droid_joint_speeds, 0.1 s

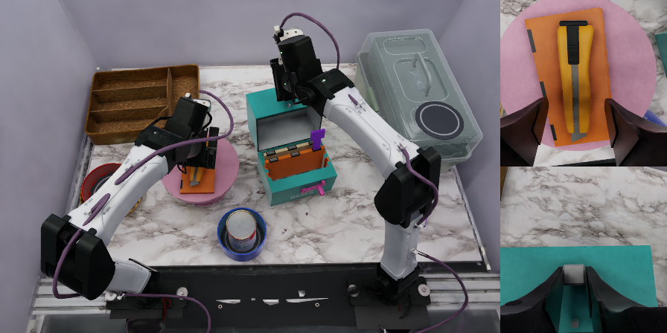R joints 32 112 111 -37 15 8, 472 -49 246, 78 21 -59, 27 -96 2, 22. L joints -27 81 69 -45 -10 -15, 308 176 169, 57 -8 -82, -15 -99 0, 60. Camera -156 38 956, 48 0 -88, -1 -100 -1

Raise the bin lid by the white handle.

[-0.01, -0.03, -0.05, 0.02, -0.01, 0.00, 0.86, 0.00, 0.00, 0.00, 0.00, 0.00, 0.00, 0.27]
